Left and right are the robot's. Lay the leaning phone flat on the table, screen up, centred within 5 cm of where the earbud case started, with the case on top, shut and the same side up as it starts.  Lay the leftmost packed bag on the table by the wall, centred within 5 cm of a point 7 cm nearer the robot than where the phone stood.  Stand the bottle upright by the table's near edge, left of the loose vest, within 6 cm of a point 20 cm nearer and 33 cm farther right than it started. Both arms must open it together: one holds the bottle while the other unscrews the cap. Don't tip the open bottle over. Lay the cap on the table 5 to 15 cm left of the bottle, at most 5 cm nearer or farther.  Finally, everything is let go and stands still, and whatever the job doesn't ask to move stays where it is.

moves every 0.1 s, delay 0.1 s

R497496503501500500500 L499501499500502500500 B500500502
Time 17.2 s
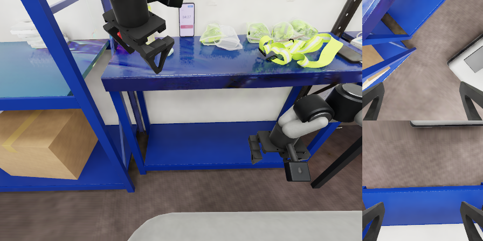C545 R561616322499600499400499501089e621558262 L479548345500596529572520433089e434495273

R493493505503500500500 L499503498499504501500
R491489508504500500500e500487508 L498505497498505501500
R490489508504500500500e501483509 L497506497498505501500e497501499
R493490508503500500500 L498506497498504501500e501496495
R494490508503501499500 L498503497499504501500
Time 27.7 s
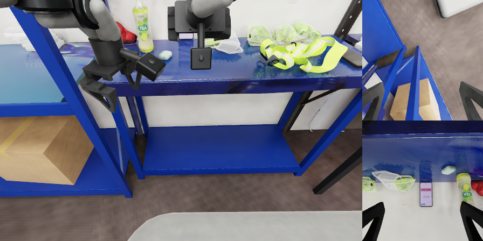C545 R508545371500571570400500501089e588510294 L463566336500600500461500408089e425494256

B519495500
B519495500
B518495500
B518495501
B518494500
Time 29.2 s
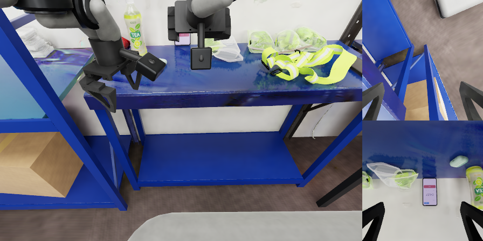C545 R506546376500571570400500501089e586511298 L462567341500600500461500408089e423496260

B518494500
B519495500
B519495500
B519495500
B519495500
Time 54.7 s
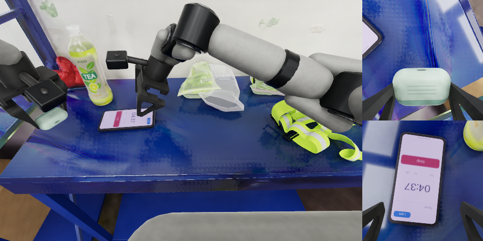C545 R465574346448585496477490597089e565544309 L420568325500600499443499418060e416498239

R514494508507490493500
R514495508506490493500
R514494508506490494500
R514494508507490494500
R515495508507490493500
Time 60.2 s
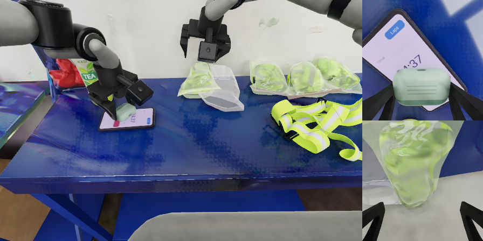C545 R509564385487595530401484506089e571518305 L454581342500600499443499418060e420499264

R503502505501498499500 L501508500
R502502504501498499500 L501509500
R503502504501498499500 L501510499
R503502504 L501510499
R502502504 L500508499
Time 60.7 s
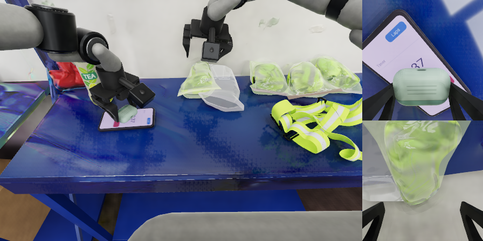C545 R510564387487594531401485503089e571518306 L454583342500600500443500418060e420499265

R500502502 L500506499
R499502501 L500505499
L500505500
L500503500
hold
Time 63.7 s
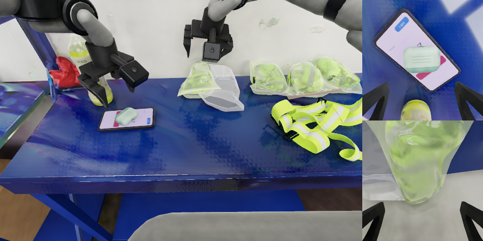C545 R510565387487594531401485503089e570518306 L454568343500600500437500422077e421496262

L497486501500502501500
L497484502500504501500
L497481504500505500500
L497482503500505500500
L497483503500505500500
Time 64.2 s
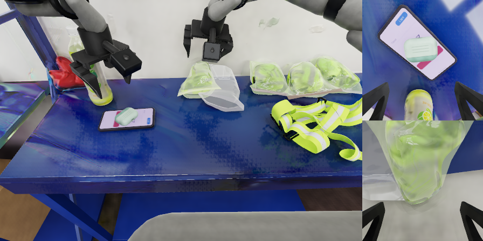C545 R510565387487594531401485503089e570518306 L452561345500600500433500426077e421496261

L498483502500506500500
L498482503500505500500
L497484502500505501500e506494502
L499489501500504501500e507494502
L499487502500504501500
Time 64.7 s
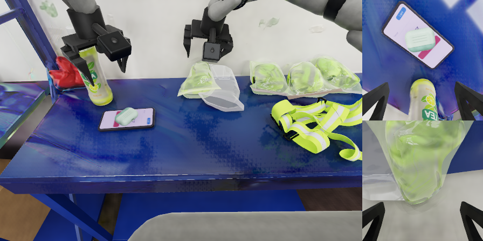C545 R510565387487594531401485503089e570518306 L450555346500600500428500431077e422495262

L499485502500505500500
L496484503500505500500
L497483504500505500500
L497486503499505500500
L497486503499505500500e508494505
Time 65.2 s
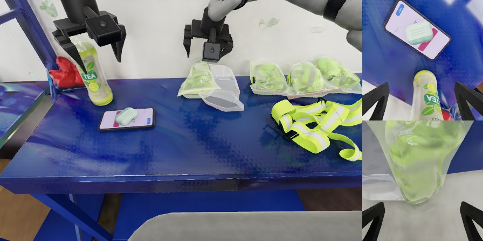C545 R510565387487594531401485503089e570518306 L448548348500600500423500437077e423493264

L497485503500506500500e509493505
L498485502501505501500
L498485502500504501500
L497485504500504501500
L496484506500505501500
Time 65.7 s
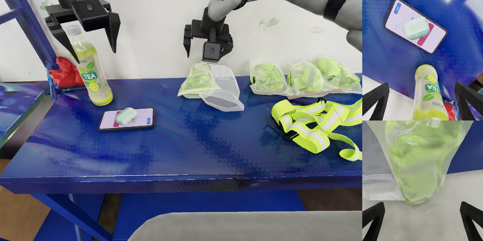C545 R510565387487594531401485503089e570518306 L446541349500600500418500442077e426492266

L495487505500505500500e510495509
L495487505500505500500e512494509
L495485505500505501500
L499486503500504501500
L498488504501504500500
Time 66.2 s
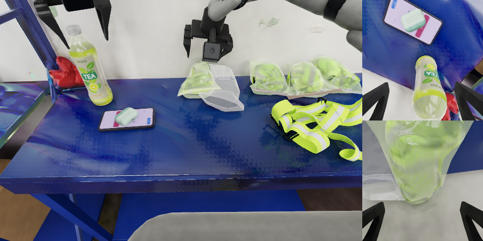C545 R510565387487594531401485503089e570518306 L444535352501600500414501448077e432490271

L494490505500504501500
L494485507500504501500e540488517
L498482508501505502500
L502479510502507502500
R500497499 L501484505501505501500
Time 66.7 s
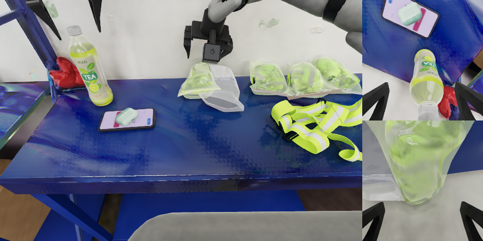C545 R510566387486594531401485502089e570518306 L441532355500600500411500454077e441487277

R500499499501499499500 L494488505500503501500
R501506499501498500500 L491488506500503500500
R502512497 L491487507499503500500
R504514497499499500500 L493485507499504501500
R503509498 L495486506500504501500
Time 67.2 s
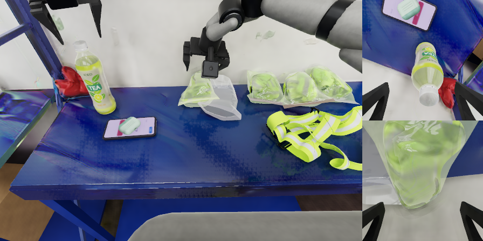C545 R512576384486594531401485499089e574522305 L439535355500600500410500457077e445488280

R500508500 L495487506500503500500
R498511502 L494490506
R498514501 L494492505499502500500
R496511500 L495490505499503501500
R497509502 L496490505e495485508
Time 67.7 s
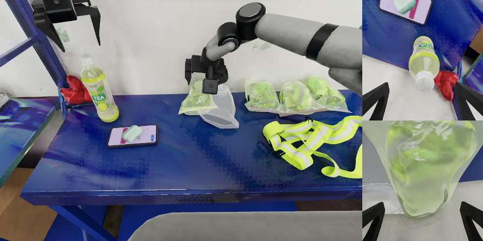C545 R517590386485594531401486497089e580531307 L441542357500600501409500458077e452495283

R498510501 L496492504499502500500e494485507
R498508500 L495493502
R497507500 L492494502499501500500
R497508499 L496494503
R497506499 L499493504
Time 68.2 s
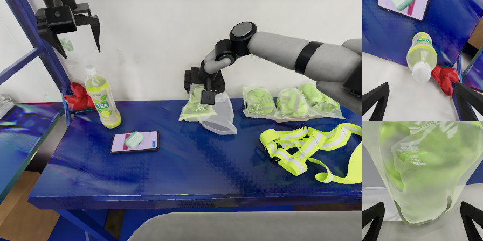C545 R515602386486594530401486498089e575538307 L437549359500600500408500461077e448500287

R497506501 L498493503e495493501
R498508500 L496495502e492491501
R498507500 L495495502500501500500
R498507499 L493496501
R497506500 L494495502
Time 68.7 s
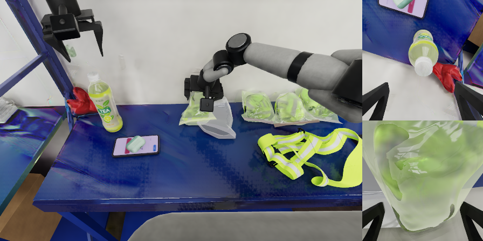C545 R514605389486594530401486498089e573537310 L436548363500600501407501463077e447498291

R497508500 L496495503e494489504
R497507500 L496494503499502501500e492490501
R497504500 L499492503
R497503500e497500500 L495495501
R497503500 L495497499
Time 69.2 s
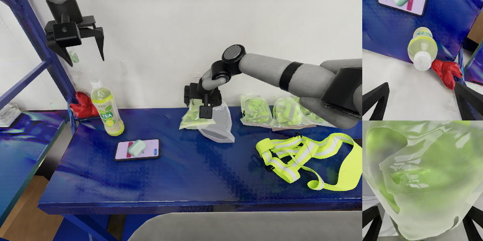C544 R515615389487594531401486501089e569543307 L435554366500600501405501467077e443503294

R498504499 L498498500e495497499
R499504498 L498498500
R499504499 L498499500
R499504499 L497499499
R499503498
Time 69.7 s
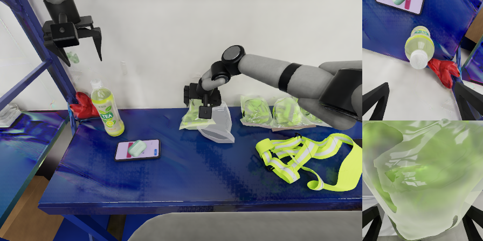C544 R515616389487594530401486501089e569544307 L434554366500600501406500467077e443503294

hold
hold
hold
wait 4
R500499500500499500460 L500499500500500500479
R500499500500499500460 L500499500500500500479
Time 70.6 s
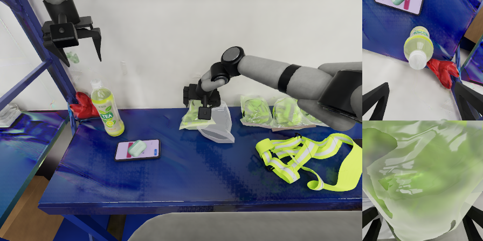C544 R514616389486594531401485501076e569545307 L434554366499600501405500467068e443503294

R500499500500500499460 L500499500500500500488
R501499500500500500460
R501499500500500500460
R501499500500500499460
R499493499
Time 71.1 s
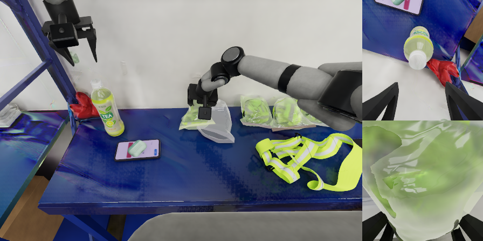C544 R514617389486594531401485501058e569544307 L434554366499600501405500467055e443503294

R499487498
R498483497
R499481500 Le493499496
R495485501 Le492499496
R490490501 Le492499496
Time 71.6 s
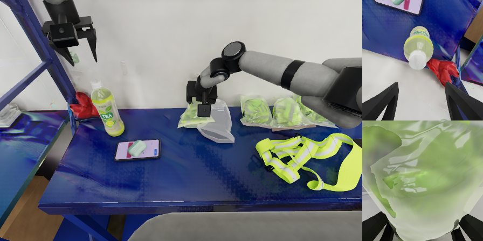C544 R513612387487594530401486500058e569543307 L434554366499600501405500467055e443503294

R486491501 Le492499496
R482490500 Le492499496
R483489501 Le492499496
R485490501 Le492499496
R488492501 Le492499496
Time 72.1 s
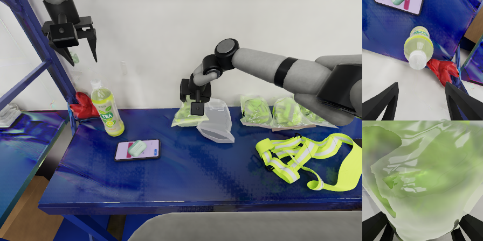C544 R506610387487595530401487500058e566542308 L434554366499600501405500467055e443503293

R487493501 L501502500e491500496
R486495502 L501505500e491500496
R484495502 L501506501
R483494502 L498506501
R484495503 L500506501
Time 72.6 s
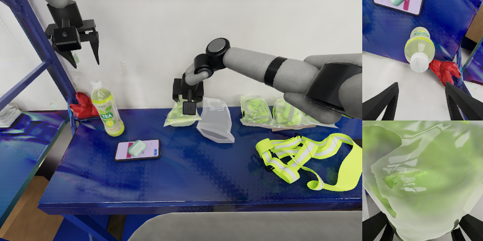C544 R499609387487595530401486500058e561542309 L434557366499600501405499469055e441503293

R484496503 L502506501
R484496502 L501506501
R489496502 L499504501
R491499502 L499506501
R492502502 L500508501
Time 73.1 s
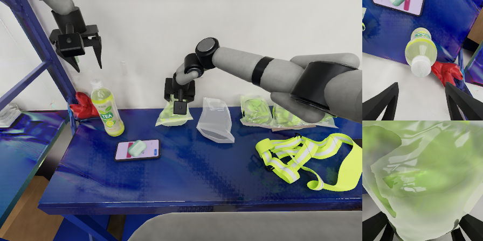C544 R494609388487594530401486500058e556542310 L435560366498600500405499469055e440503292

R490502501 L500510501
R488501500 L500509501
R489501501 L500507501
R490501502 L500505502
R490501501 L500505502
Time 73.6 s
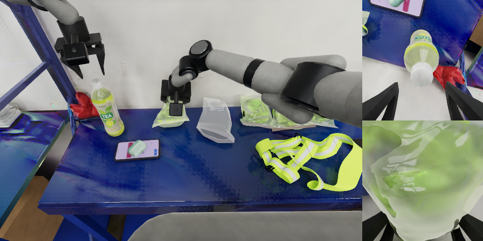C544 R490611388488595530401488500058e552543310 L436565365498600500405498469055e438505291

R491500500e495504500 L500505502
R492500500 L500503502
R495502500 L499503502
R496502500 L500502502
R497502501 L500503502
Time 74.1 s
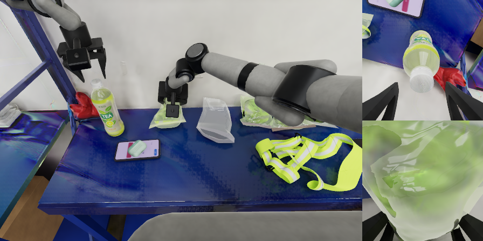C544 R488613388488594531401487501058e549544310 L436568365499600500405498469055e436506291

R498502501 L500503502e492504498
R497503500 L499503502e491505498
R496502500 L497504501
R496502500 L496505501
R496502500 L498504502
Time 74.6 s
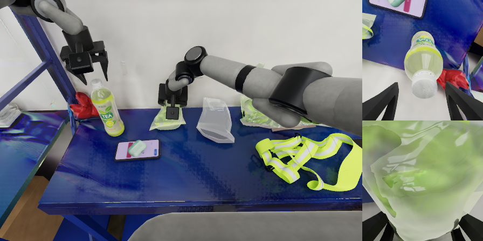C544 R488615388488594531401488501058e548545310 L436570365499600500405499469055e434507290

R497502500 L499503502
R497503500 L500502502
R497501500 L499501502
R498500500 L499499502
R498501499 L499498502
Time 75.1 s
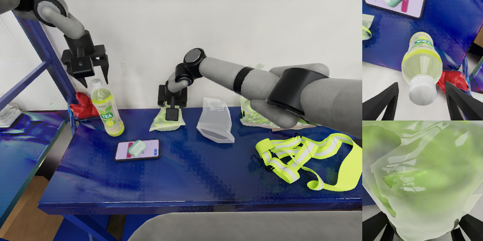C544 R487616388488594531401487501058e547545310 L436572365498600499405498469055e433508290

R498501499 L500498503
R498500499 L500498503
R498500499 L500498503
L500498501
hold
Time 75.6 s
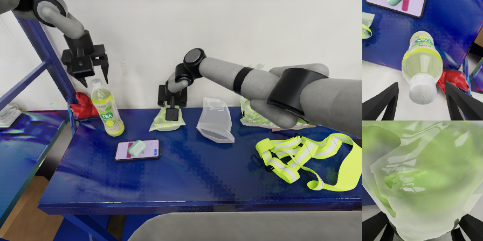C544 R487616389488594531401487501057e547545310 L436572366499600500405499468055e433508290

hold
hold
hold
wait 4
R501499500500500500534 L500499500500500500460
R501499500500500500534 L500499500500500500460
